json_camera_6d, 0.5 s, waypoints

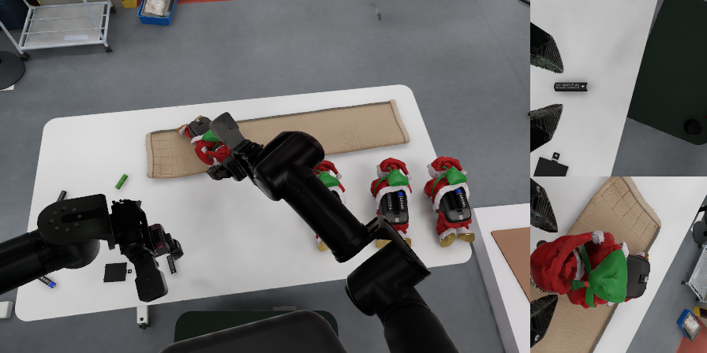R -114 -50 942, -43 -11 90, 72 -64 27, 73. L -248 209 849, 1 47 88, -93 34 -17, 39. Camera 922, 1 -41 -91
{"right": {"position": [-0.114, -0.050, 0.942], "rotation": [-0.539, -0.764, -0.354, 0.724, -0.635, 0.269], "gripper": 0.073}, "left": {"position": [-0.248, 0.209, 0.849], "rotation": [0.376, 0.817, -0.436, -0.927, 0.338, -0.165], "gripper": 0.039}}

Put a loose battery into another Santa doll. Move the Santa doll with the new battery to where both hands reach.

{"right": {"position": [-0.090, -0.045, 0.896], "rotation": [-0.668, -0.654, -0.357, 0.566, -0.757, 0.327], "gripper": 0.093}, "left": {"position": [-0.248, 0.209, 0.849], "rotation": [0.376, 0.817, -0.437, -0.927, 0.338, -0.164], "gripper": 0.039}}
